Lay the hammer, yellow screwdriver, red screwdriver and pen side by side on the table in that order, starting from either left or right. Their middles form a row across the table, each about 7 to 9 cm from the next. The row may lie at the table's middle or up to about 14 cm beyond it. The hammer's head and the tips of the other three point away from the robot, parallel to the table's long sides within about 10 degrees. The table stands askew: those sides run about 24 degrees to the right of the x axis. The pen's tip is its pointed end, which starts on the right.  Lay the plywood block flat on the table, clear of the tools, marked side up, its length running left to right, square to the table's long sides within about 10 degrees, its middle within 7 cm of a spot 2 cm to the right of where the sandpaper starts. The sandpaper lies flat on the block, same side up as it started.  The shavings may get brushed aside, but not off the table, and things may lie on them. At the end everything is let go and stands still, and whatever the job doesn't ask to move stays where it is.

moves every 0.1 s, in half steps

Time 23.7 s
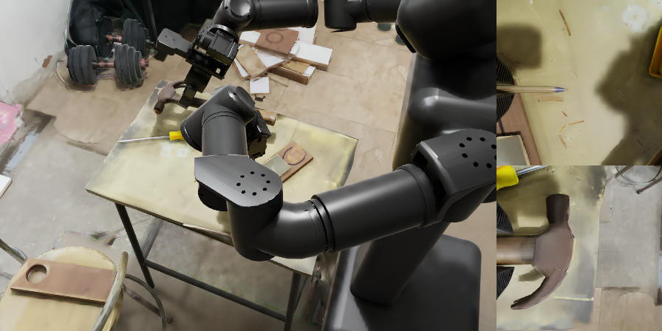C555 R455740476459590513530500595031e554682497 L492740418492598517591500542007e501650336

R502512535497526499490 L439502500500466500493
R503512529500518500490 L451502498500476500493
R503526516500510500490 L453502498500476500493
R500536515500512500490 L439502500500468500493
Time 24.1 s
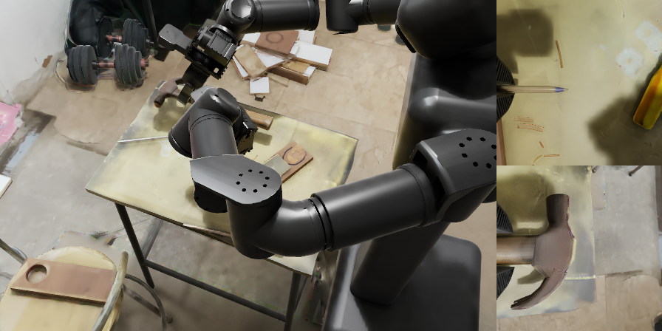C555 R455743482461590518542501591031e555684497 L482740419489598516580500559007e501650338

R504530511501508497490 L451502498500476500493
R504534501 L453502498500476500493
R501542496 L441502499499468498493
R503534497 L453504498500476500493
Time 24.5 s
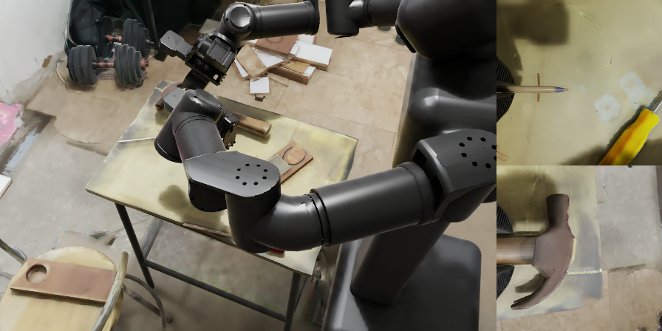C555 R455750483462590519544500590031e555686496 L471740419486598513568500574007e500650340

R505524496 L453504498500476500493e499518511
R501518496 L441504498499468498493e498520520
R503516497 L454502500500476500493
R503510497500500500523e500494506 L456506501500478500493
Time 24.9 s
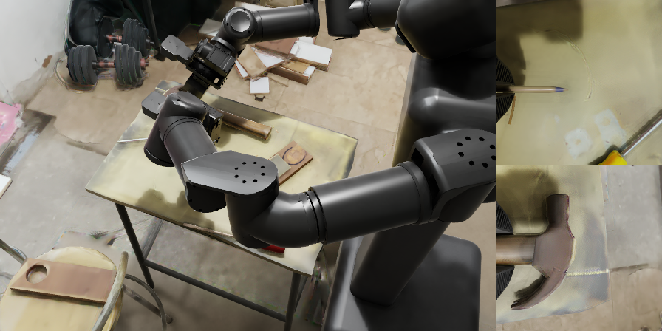C555 R455752483462590519544500590032e555686495 L461740418484598510554500584007e500653343

R501504496500500500523e500492506 L449510503502472499493
R501502497502498499521 L460508498500478500493
R508510498501498497509 L476522497500486500493
R508512498 L479534500500488500493
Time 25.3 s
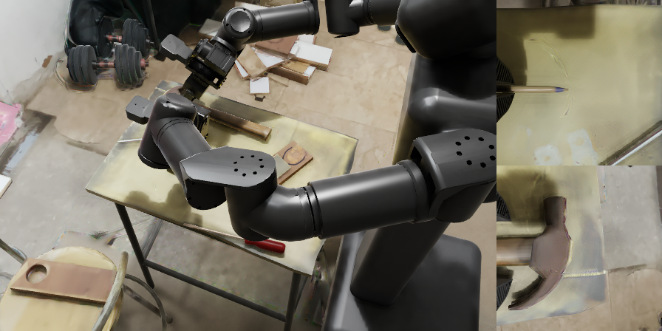C555 R455752483461590519544500590053e555685496 L454742419482598509542500591007e500654347

R506508498 L482534497499490498493
R504506499 L491530497
R502504499 L497526497
L501526496
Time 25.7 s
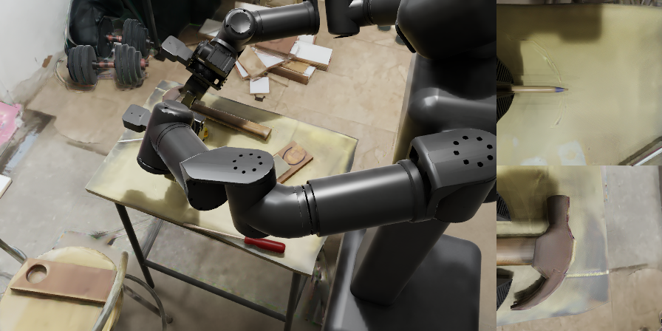C555 R455753483462590519544500590053e555685496 L452748419483598508539499592007e500657349

L499522498
L499520498
L499514498
L499514498
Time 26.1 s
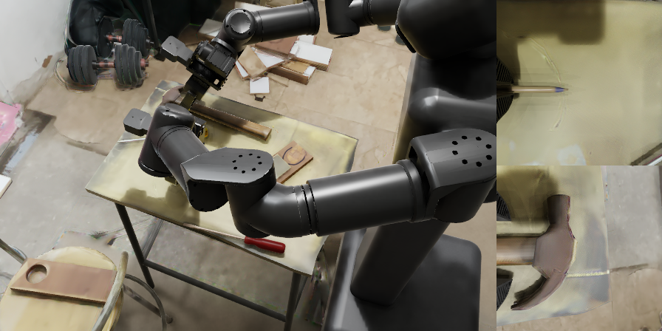C555 R455753483462590519544500590053e555685496 L452750419483598508539499592007e500659350

L499516498
L501518497e502518499
L501512497500498500525e502516499
L502506499500498500525
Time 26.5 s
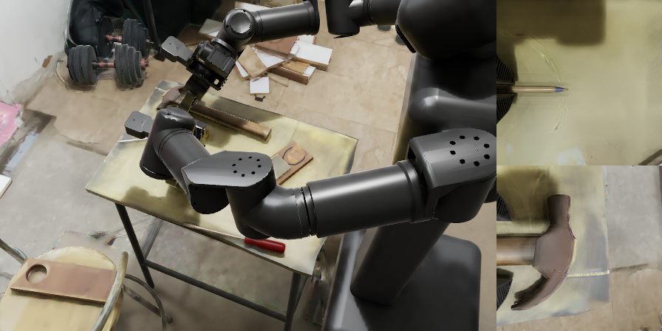C555 R455753483462590519544500590053e555685496 L452753419482598508538500592016e501661350

L499502498500498500521
L502502499500500500509
hold
hold
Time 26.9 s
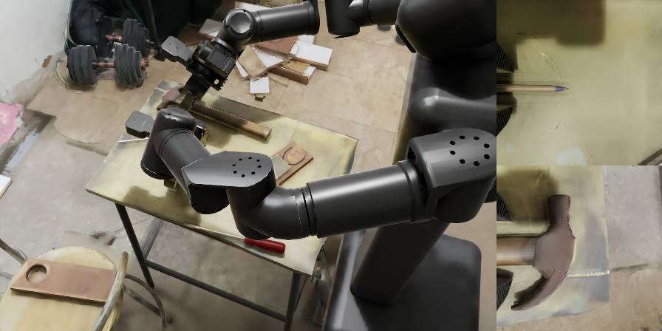C555 R455753483462590519544500590053e555685496 L452753419482598508538500592031e501661350

hold
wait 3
R500492500 L500494500
R500486500 L500486500
R499470498 L500472500
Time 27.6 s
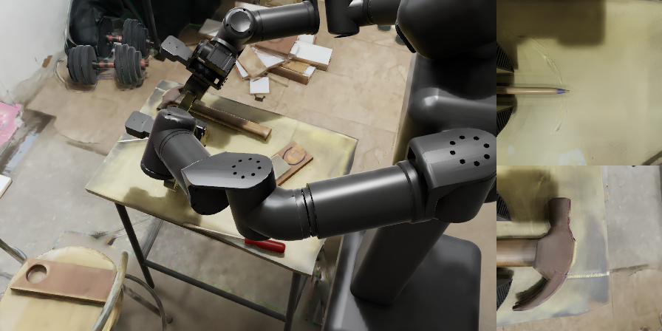C555 R456751482462591519544500590053e555685496 L453752418482598507538500592031e501660349

R499460498 L500458500
R496458489501492504500 L513454490
R498462480502484508500 L528456481503498501500
R499476469503478510500 L543472470503496503508
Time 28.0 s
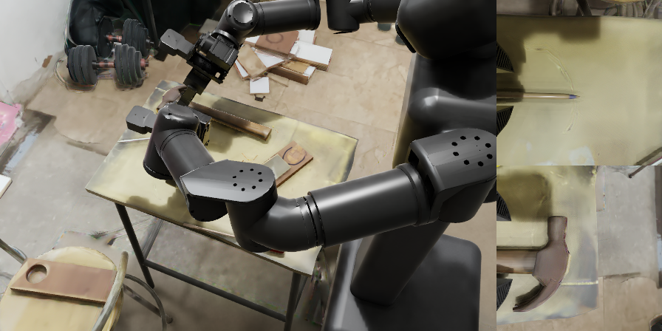C555 R455744479458589517537500593053e555684498 L456744415481598507536500593032e501657341

R499488463504474511500 L556484464503498503508
R503498468502478508500 L553494469503500501506
R504500472502480508500 L553498467501498502506
R501500470503478510500 L557500461e524520436
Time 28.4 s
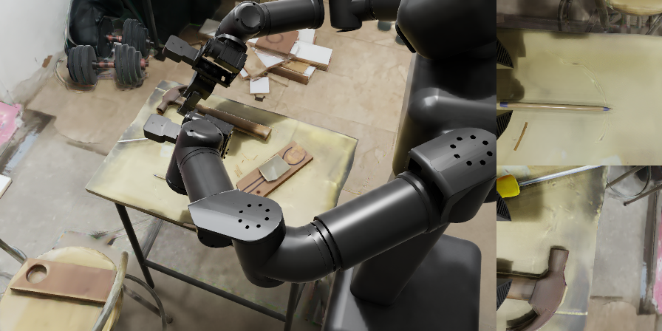C555 R454742472449586510521501598053e557684500 L466742407479597507534500594040e504658328

R504502465503476510500 L564502457503498501500e529522430
R504502480502486506500 L541502477
R504502478502486506500 L540502475501498502500
R500502473502480508500 L548500466
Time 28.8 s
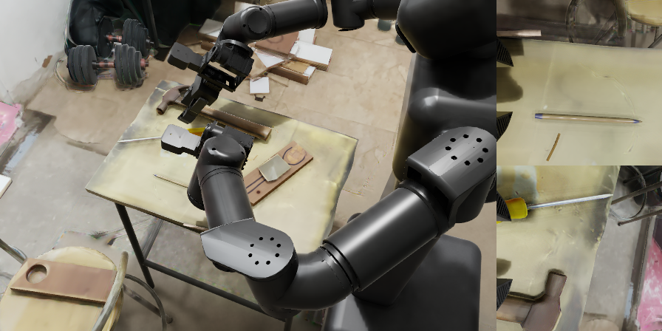C555 R455742466444583504508501600053e559685502 L475742400477597508532500595042e509660318

R501502464500476508500 L564504457501498502500
R502502480502488506500 L540502473
R502498487502490506500 L542504472500498500508
R500500481500486506500 L549502464501496502508
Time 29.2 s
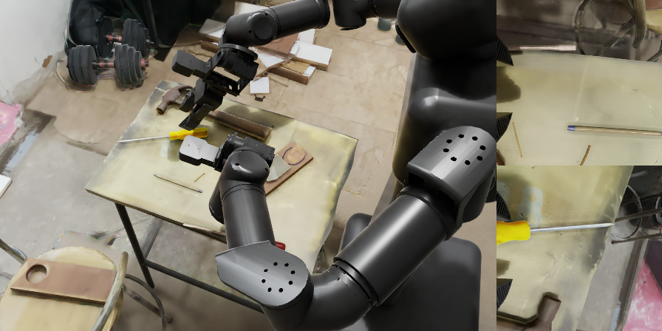C555 R455742460440580497496500600053e560685503 L483742394475596508530500595045e514661309

R501502477500484506500 L565504454501498502506
R500500487501490504500 L542504474
R500498494501494502500 L542504472502498499500
R499498496499496504500 L548502464501496504500
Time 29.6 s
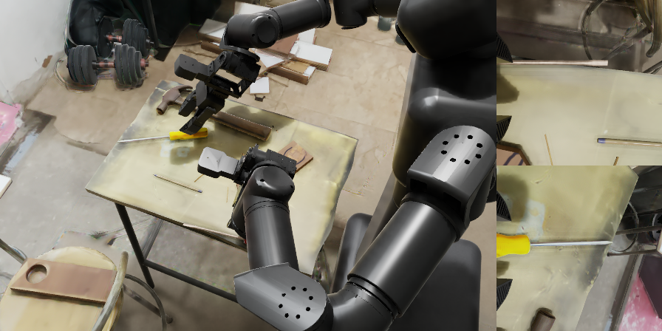C555 R455742457438578493489500599053e560684504 L492742387472596508528500596049e520661301

R500500494501496504500 L558504459
L544504474
L533504477500498500500
L531502480
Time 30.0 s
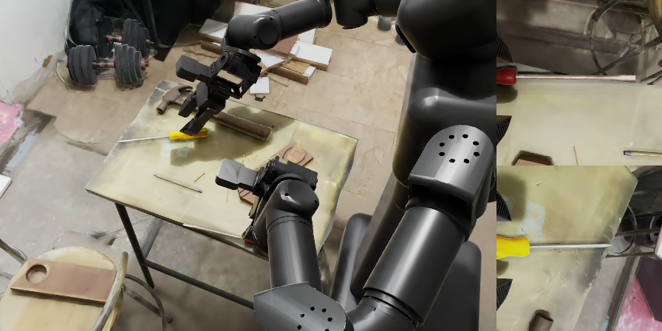C555 R455743457437578493488500599053e560685504 L500743381471595508527500596049e526661295

L531504480500498500500
L524502484
L521502487
L515502489
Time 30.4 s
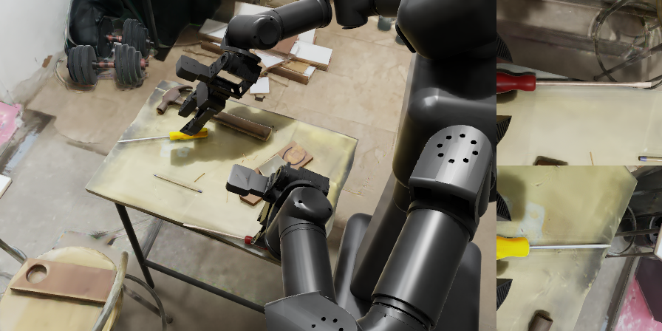C555 R455743457437578493488500599053e560685504 L504743378471595508526500596049e530660292

L513502490500498500500
L516502491
L516502491
L514502491
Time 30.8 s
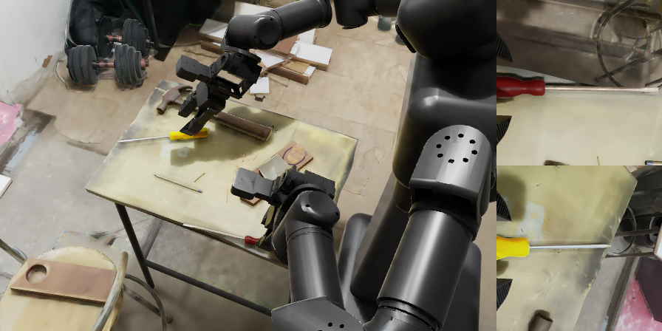C555 R455743457437578493488500599053e561685504 L506743376470595508526500597049e532660290

L507502496
L504502499
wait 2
R502504499
R501508497498498501500
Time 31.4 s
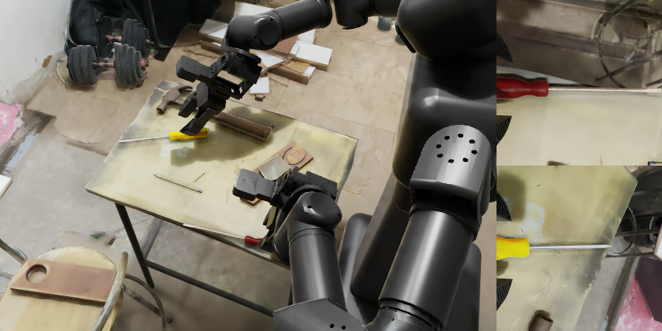C555 R455743456437577492487500599053e561685504 L507743376471595508526500597049e533660290

R503520497 L502510499
R504530501 L501518497
R506538500 L501534497
R504538501 L500546500500502500500
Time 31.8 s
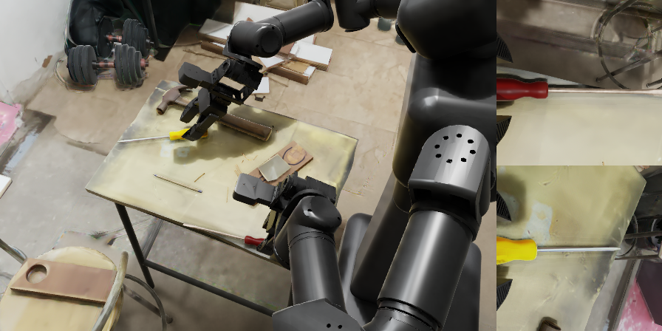C555 R455749456437577491487500599053e562687504 L507748375470595508526500597049e532661290

R502528499 L502540499
R502518499 L504528499
R500508500500500500460 L501514502500500500460
R500504500500500500460 L501508502500500500460
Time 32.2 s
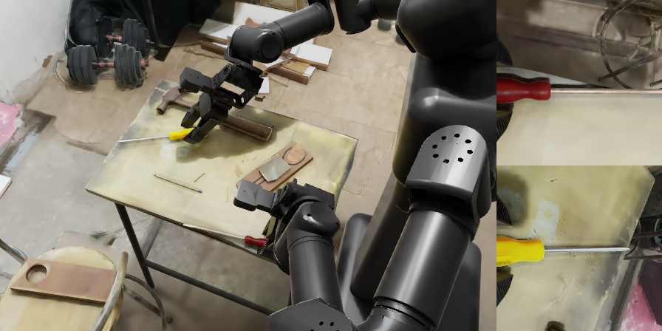C555 R456752456437577491487500599036e562688503 L507752375470595508526500596033e532663291

R498502501500500500460 L500502500500500500460
R498502501500500500474 L500502500500500500476
R500500500499500498475 L500500500500500500476
R500498500499500498475 L500498500500500500476
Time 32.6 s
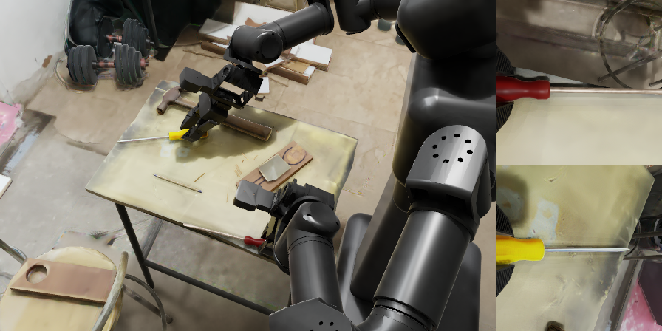C555 R455752456437577491487500599027e562687503 L507752375470595508526500596025e532663291

R500480500 L500482500
R500464500 L500468500
R496444501 L497450503
R495436504 L495442504
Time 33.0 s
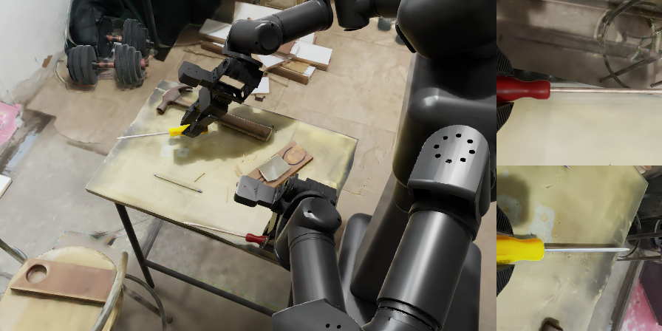C555 R456745456438578491486501599027e561686504 L508746375471596508526500597025e533661290

R494444502 L493452504
R494458502 L493464504
R499478503e499502498 L496480501
R499488503e501506496 L496490501
